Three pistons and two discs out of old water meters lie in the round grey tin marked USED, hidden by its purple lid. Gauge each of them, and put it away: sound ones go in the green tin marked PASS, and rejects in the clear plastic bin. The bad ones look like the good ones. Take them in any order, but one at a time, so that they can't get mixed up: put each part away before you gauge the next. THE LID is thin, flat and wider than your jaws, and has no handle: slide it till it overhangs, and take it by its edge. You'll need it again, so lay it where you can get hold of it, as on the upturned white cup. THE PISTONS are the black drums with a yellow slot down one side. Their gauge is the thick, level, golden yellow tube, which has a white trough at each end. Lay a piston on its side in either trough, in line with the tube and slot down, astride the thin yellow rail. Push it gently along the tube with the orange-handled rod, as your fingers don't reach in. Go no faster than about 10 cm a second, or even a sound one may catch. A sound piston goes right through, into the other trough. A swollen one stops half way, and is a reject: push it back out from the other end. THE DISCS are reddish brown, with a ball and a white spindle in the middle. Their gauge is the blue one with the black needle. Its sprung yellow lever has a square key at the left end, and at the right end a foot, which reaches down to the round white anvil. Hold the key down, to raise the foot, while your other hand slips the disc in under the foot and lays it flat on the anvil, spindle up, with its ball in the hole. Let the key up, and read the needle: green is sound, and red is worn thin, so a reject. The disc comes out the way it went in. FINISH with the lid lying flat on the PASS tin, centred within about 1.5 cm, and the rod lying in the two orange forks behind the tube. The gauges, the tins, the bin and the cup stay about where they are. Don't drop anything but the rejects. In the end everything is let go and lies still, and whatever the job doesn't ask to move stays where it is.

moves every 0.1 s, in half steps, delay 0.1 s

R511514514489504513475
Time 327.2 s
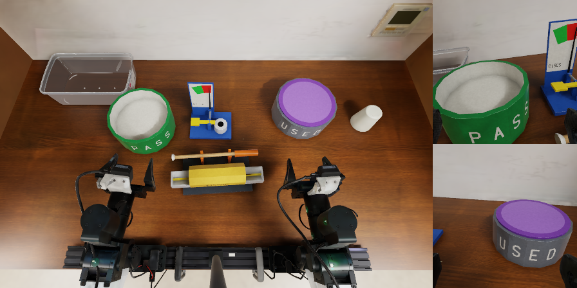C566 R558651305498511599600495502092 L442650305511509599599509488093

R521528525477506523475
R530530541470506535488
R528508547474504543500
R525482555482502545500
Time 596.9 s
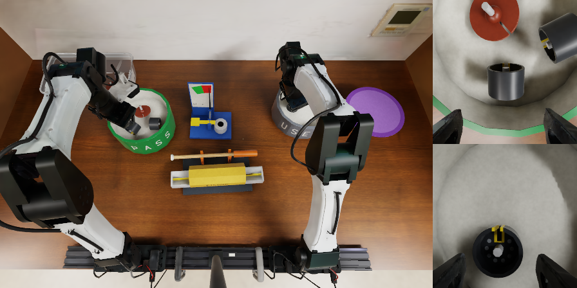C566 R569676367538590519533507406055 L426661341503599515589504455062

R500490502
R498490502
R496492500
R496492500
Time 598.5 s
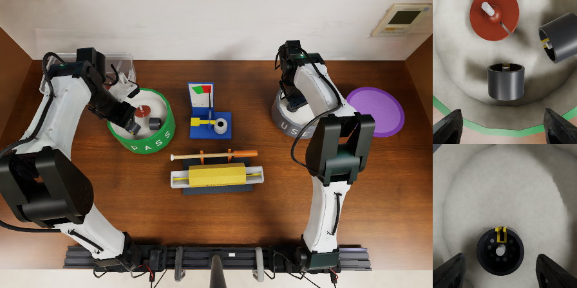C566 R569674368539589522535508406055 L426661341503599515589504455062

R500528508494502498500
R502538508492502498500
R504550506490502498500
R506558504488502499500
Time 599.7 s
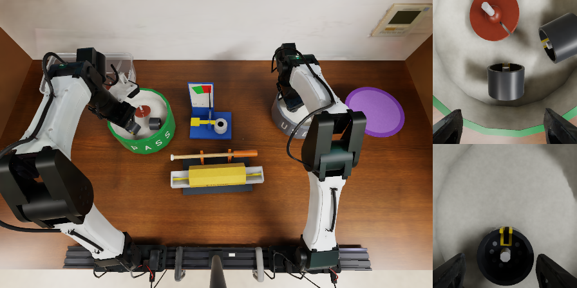C566 R568679369539590518535504406055 L426661341503599515589504455062

R510540502492504498500
R510534500494504498500
R510532500494504498500
R510532498492504498500
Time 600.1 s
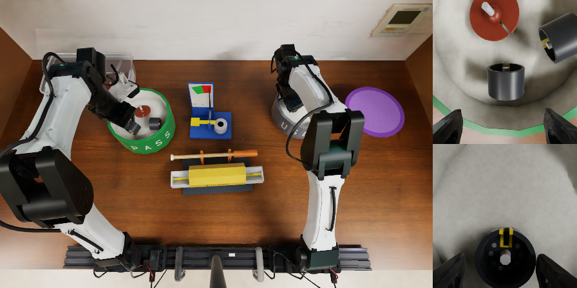C566 R568681369539590518535503406055 L426661341503599515589504455062

R510532498492504498500
R510532500492504498500
R506526502494504500500
R504514500
R500508502
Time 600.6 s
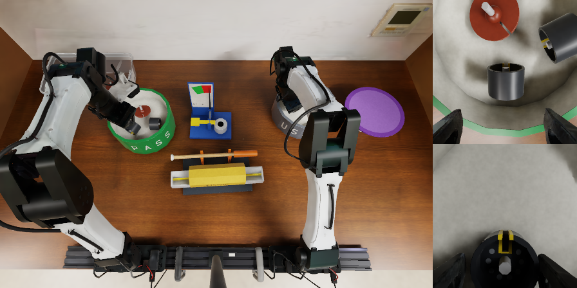C566 R569684369541590515534500406055 L426661341503599515589504455062

R500508500
R500508500
R498506498
R498506498
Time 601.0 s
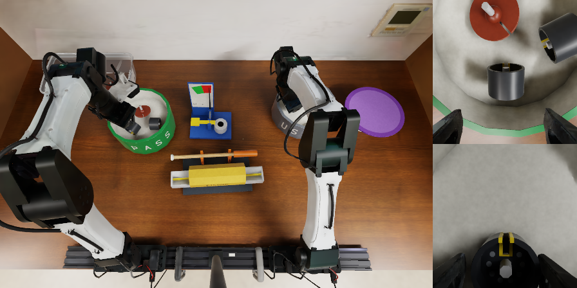C566 R569684369541590515533500406055 L426661341503599515589504455062

R496504498
R496504498
R496504498
R496504498
R496504498
R498504498
hold
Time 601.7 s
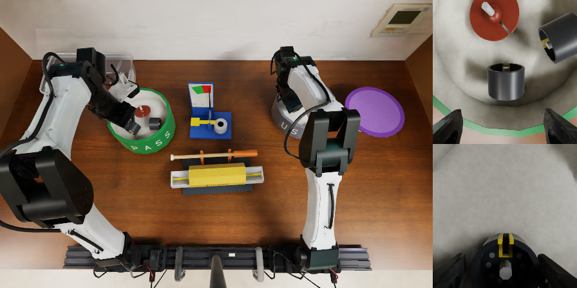C566 R569684369540590515533500406055 L426661341503599515589504455062

hold
hold
R500502498500498498477
R500502498500498498477
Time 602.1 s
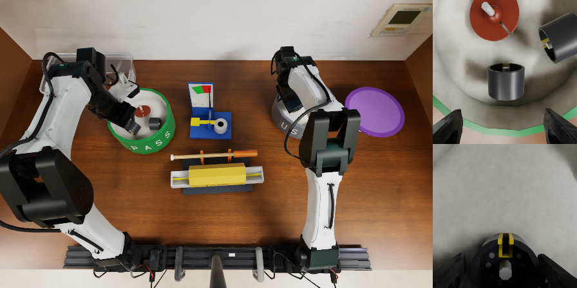C566 R569684369540591514533501406050 L426661341503599515589504455062

R504500496498500498488
R504500496498500498488
R504494498500500498488
R502490500
R502470498506500498490
R502452500510500500490
R504428504516500499490
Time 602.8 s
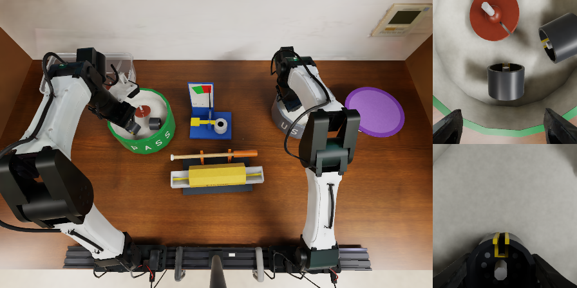C566 R569684369540591514533500406045 L426661341503599515589504455062

R505404514522500499490
R500382502519500513490
R495366488513502527490
R481366473512504539490
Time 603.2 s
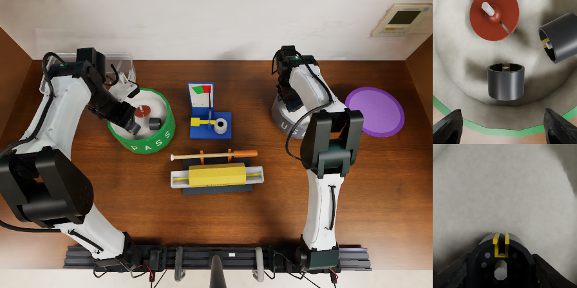C566 R568681367537592512533500406045 L426661341503599515589504455062

R473374469514504545490
R460396456512504549490
R449418442508504550490
R445442431504504552490
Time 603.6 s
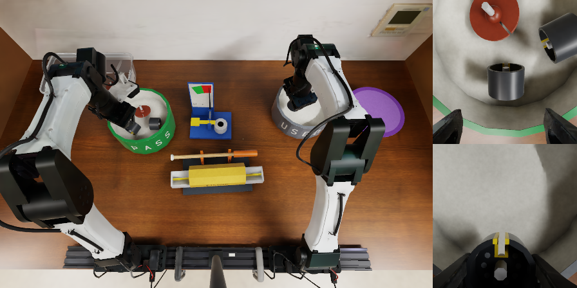C566 R564670360516598510531505405045 L426661341503599515589504455062

R444456427502504552490
R445462429502504552490
R443462435507506554490
R441462437509506554490
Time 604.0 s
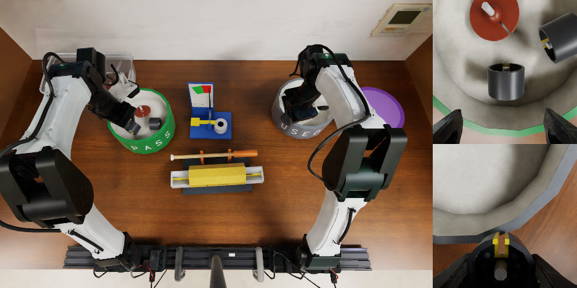C566 R557670345491600503527505404045 L426661341503599515589504455062

R441464437507506554490
R441466437507506554490
R441468439507506554490
R441470439507506554490
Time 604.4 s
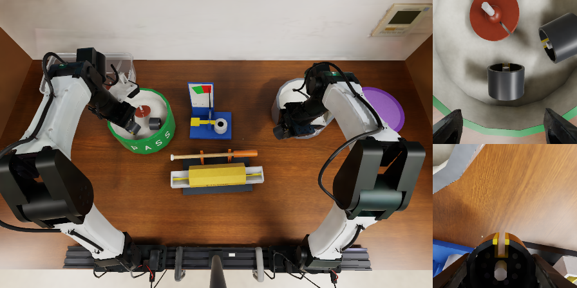C566 R549671333467594499522507403045 L426661341503599515589504455062

R441468439507504554490
R441468439507504554490
R441468441507504556490
R441468443509502556490
